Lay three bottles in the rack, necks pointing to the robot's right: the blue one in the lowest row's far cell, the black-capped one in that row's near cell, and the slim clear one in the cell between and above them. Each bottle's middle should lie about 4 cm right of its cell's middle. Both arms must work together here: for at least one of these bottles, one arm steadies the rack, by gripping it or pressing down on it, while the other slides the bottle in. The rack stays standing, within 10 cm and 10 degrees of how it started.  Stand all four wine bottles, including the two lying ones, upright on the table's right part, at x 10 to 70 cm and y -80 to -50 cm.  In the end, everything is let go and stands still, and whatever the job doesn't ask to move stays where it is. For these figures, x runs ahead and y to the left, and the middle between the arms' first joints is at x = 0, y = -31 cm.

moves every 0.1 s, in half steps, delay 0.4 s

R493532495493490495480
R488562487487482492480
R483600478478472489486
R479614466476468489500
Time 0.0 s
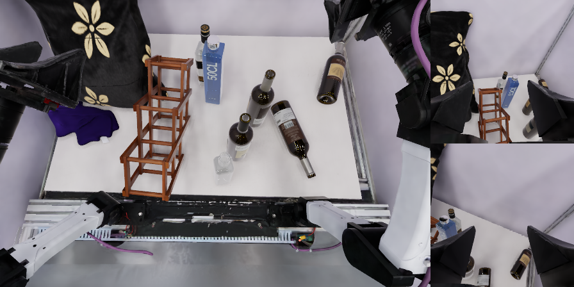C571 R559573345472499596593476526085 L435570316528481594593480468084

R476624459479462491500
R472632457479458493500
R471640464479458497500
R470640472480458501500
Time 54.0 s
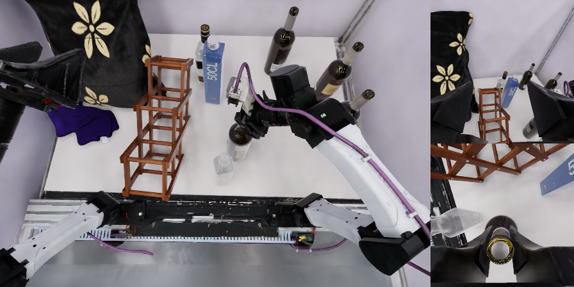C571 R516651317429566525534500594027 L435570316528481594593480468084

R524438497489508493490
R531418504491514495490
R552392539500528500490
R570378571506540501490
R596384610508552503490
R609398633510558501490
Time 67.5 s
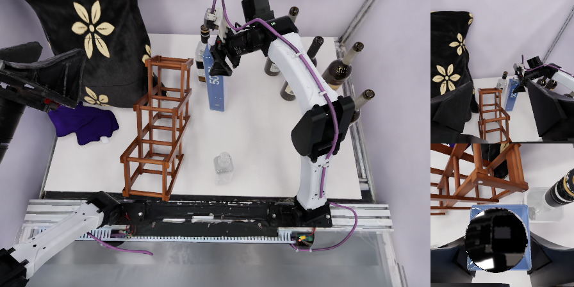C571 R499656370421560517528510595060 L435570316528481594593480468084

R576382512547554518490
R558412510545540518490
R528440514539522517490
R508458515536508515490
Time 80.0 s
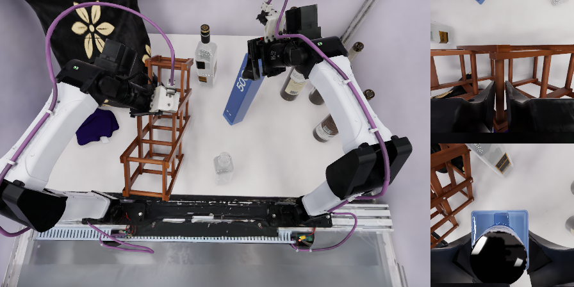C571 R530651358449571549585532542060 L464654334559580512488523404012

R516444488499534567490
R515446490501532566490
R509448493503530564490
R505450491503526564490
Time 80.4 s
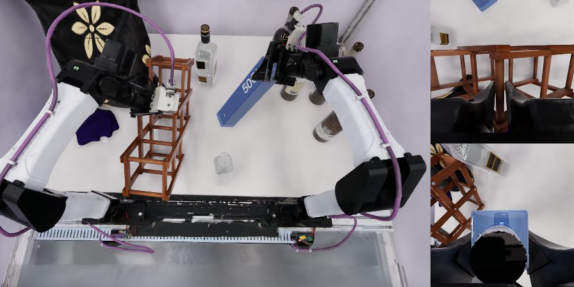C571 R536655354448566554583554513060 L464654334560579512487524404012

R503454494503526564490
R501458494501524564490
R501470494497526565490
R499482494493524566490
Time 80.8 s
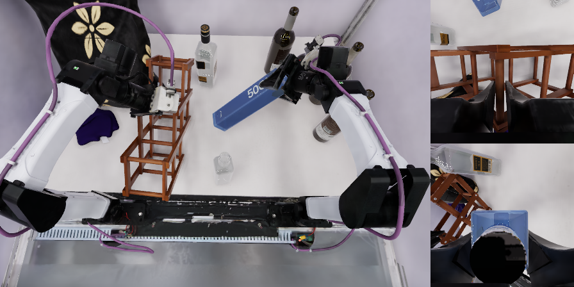C571 R542663350448563558570570486060 L464654334560579512487524404012

R495484493494522561490
R491484493496518559490
R484476498499514555490
R480472501501510552490
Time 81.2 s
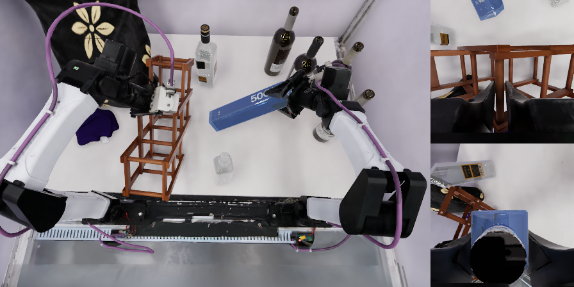C571 R545672345448561560548579462060 L464654334560579512487524404012

R475470505503508548490
R471474506500506546490
R466480505498506547490
R464484505496506545490
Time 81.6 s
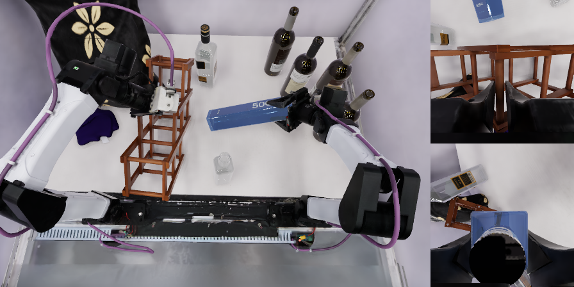C571 R546681341447560560526578444060 L464654334560579512487524404012

R467484507496506545490
R465484507498504543490
R463480509499504538490
R463478507501502534490
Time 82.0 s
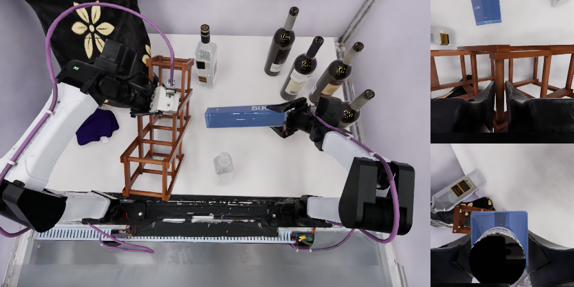C571 R545687339446560560509575434060 L464654334560579512487524404012

R454462514510498527490
R447450523517496522490
R445442526521492517490
R447440525522488515490
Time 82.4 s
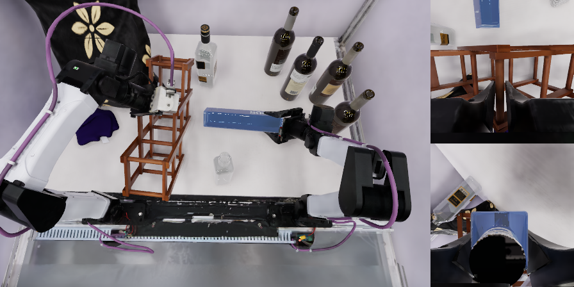C571 R543694336445561557495566425060 L464654334560579512487524404012

R465444523520490515490
R477446525520492513490
R483446526520494513490
R485446526520494513490
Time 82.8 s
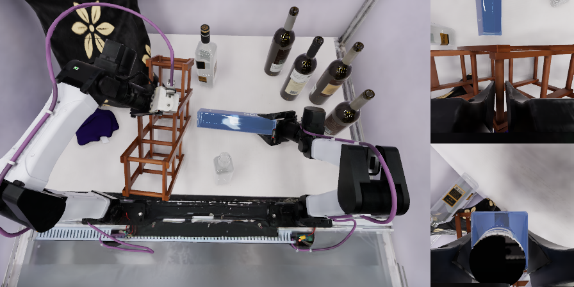C571 R537695335442560556492564423060 L464654334560579512487524404012

R485444526520494513490
R483444526520494513490
R483446525520494513490
R485450522520494511490
R484456518517492510490
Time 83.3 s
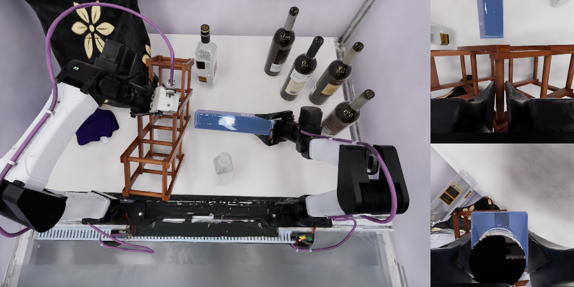C571 R535695335441560555493564423060 L464654334560579512487524404012

R487466512513492508490
R490478503509494505490
R496492499
R499502496
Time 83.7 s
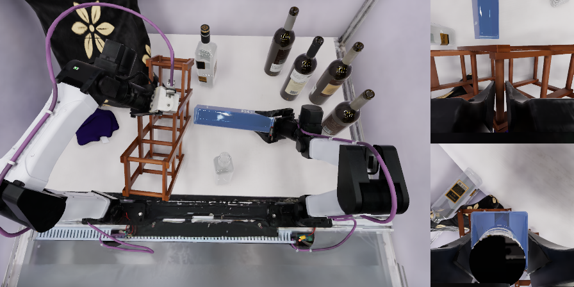C571 R535692338440556558491567426060 L464654334560579512487524404012

R501506496
R504506497
R504506497
R504506497
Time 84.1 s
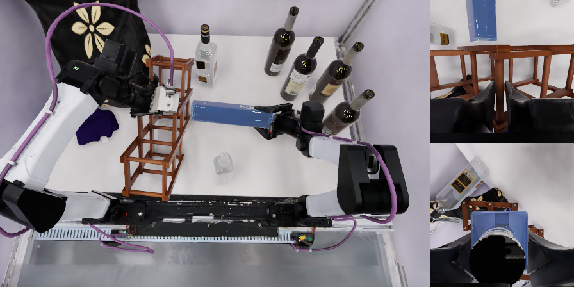C571 R533688339436550559490570430060 L464654334560579512487524404012

R504506497
R504506497
R504506497
R504506497
R504506497
R504506497
R504506497
R504506497
R498510498494504497490
R494512501492508497490
R494512501492508497490
R490506503494506499490
R489500506498506498490
R487496508
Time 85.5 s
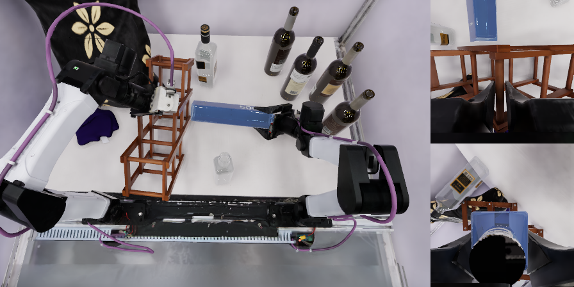C571 R533688339437551558491570429060 L464654334560579512487524404012

R483492510502504500490
R485488510504504501490
R488484514506506503490
R486482516508506503490
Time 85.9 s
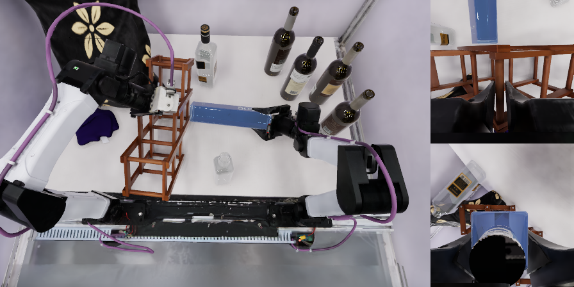C571 R531690339439554558491568427060 L464654334560579512487524404012

R488480516508506503490
R486478516508506503490
R486478516510506503490
R488478518510506503490
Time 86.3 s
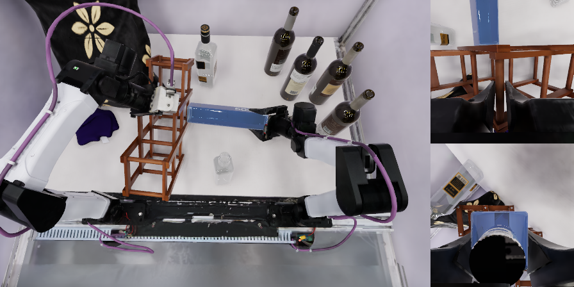C571 R529690338439555557491567427060 L464654334560579512487524404012

R487478520510504503490
R487478520510504503490
R483478523510504503490
R481476525513504504490
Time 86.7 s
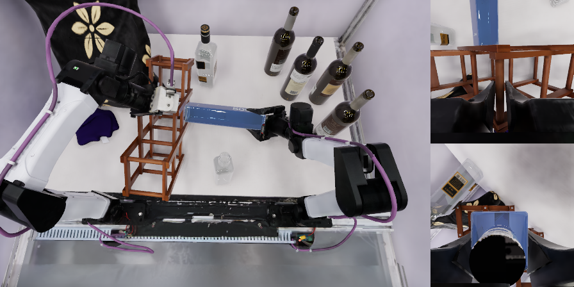C571 R527690338440555558491567426060 L464654334560579512487524404012

R479476527513504504490
R480478529513506504490
R480480531511506505490
R484482530511506505490
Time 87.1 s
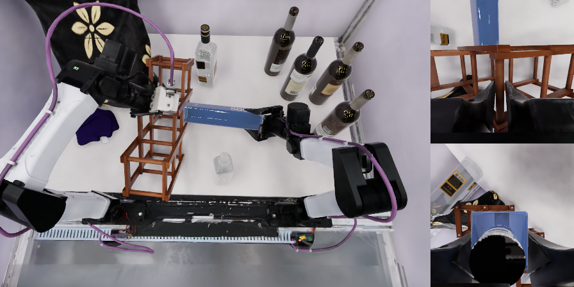C571 R525690338440555558491567426060 L464654334560579512487524404012

R484484530509506505490
R482484533510506503490
R480484533510506503490
R477482535511506505490
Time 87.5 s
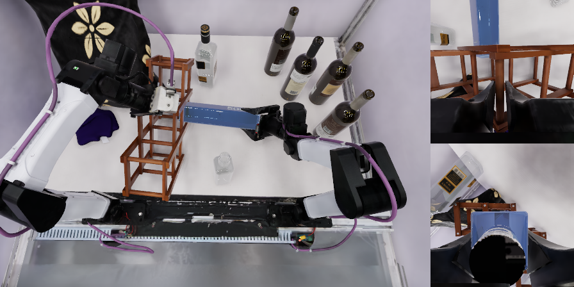C571 R522689338439554558491568427060 L464654334560579512487524404012

R477478537511506505490
R477478537513506504490
R477476537513506504490
R481476537513506504490
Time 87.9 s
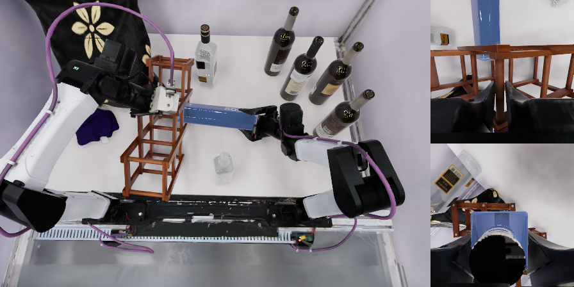C571 R520690338439554558491568427060 L464654334560579512487524404012

R481476539513506504490
R479474539513506504490
R475474540513506504490
R473474538515506504490
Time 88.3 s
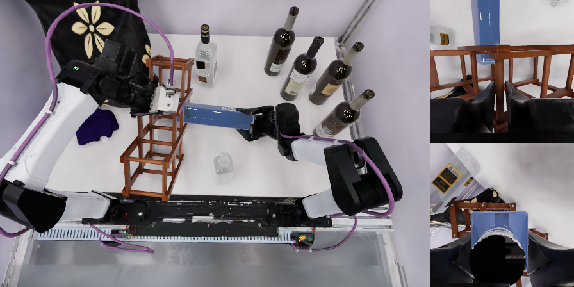C571 R517690338439554558490567427060 L464654334560579512487524404012

R473472538515506506490
R475474538515506506490
R475472540513506506490
R473472540515506504490
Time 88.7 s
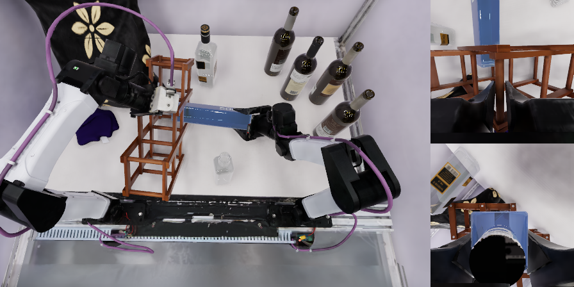C571 R515691339439554558490567427060 L464654334560579512487524404012

R473470540515506504490
R473470538515506504490
R473472540513506506490
R473472540513506506490
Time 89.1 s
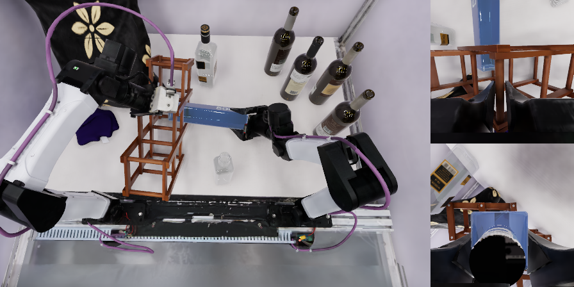C571 R513691339439554558490567427060 L464654334560579512487524404012

R473472540513506506490
R473470538515506506490
R471468538515506506490
R471468538517506506490
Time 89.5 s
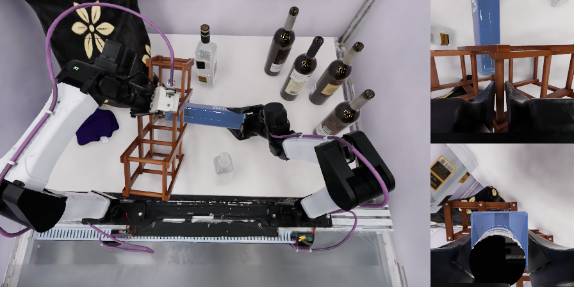C571 R510691340439554558490567427060 L464654334560579512487524404012

R469466541517506506490
R471466540517508506490
R471466540517508508490
R471464540517508508490
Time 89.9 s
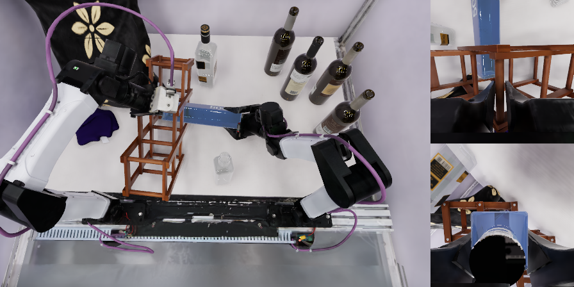C571 R507691340439554558490567427060 L464654334560579512487524404012

R471464542517508508490
R475464542517508508490
R473462542519508507490
R473462542521508507490
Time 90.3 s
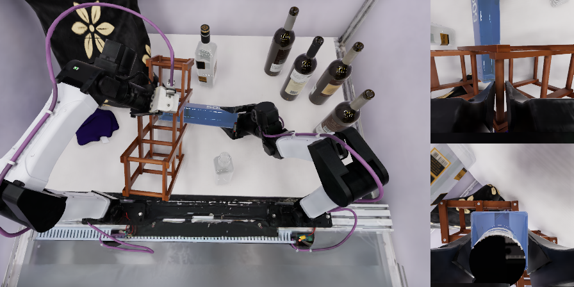C571 R504690340439554558491568427060 L464654334560579512487524404012

R471460542523508509490
R469458543525508509490
R467456543527508508490
R467454543527508508490
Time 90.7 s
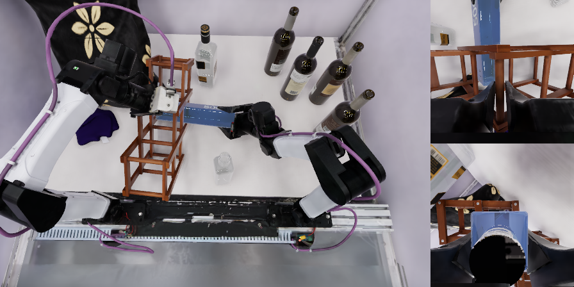C571 R502691341439554558491568427060 L464654334560579512487524404012

R468452545527508508490
R468452545528508510490
R468452545528510510490
R467452543528510510490
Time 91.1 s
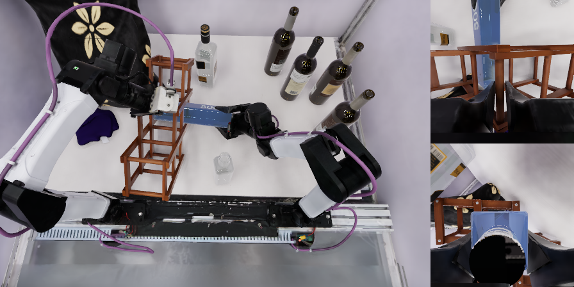C571 R499691341439552560491570429060 L464654334560579512487524404012

R467450543528510510490
R467450543528510510490
R467450543528510510490
R469450543526510511490
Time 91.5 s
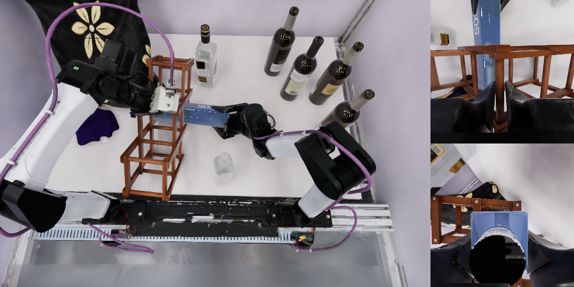C571 R496691341440551561491572432060 L464654334560579512487524404012

R471452542526508511490
R471456540524508511490
R469458539524506511490
R469460537524506511490
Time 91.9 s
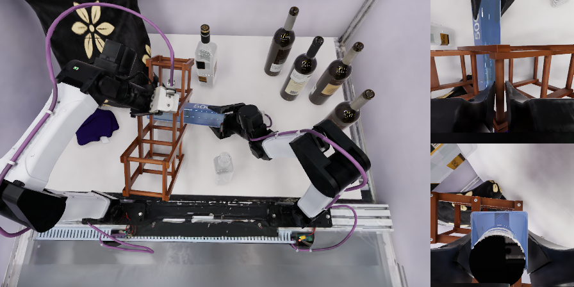C571 R493691342440549563491574434060 L464654334560579512487524404012

R468462535523506509490
R468464533521506509490
R468466531521506509490
R468470529519504509490
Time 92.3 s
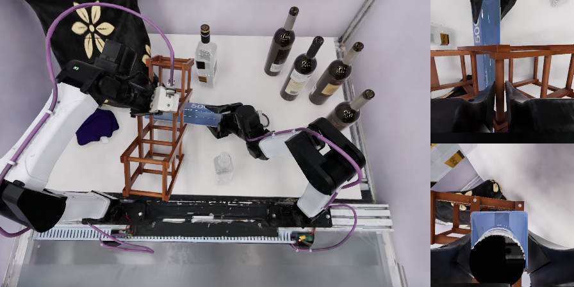C571 R491691342440548564491575435060 L464654334560579512487524404012

R471474526517504508490
R475480524515502508490
R478486519515502506490
R478490517513502504490
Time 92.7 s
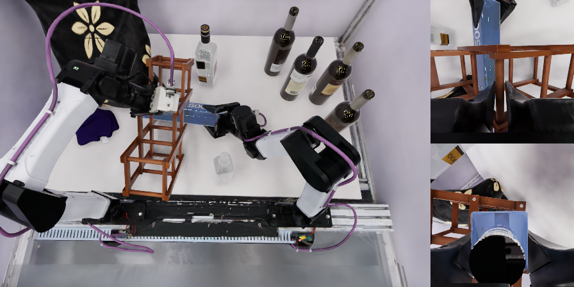C571 R489692343439547564491577436060 L464654334560579512487524404012

R480494515511500505490
R479500511508500503490
R479504509508498503490
R479504509508498501490
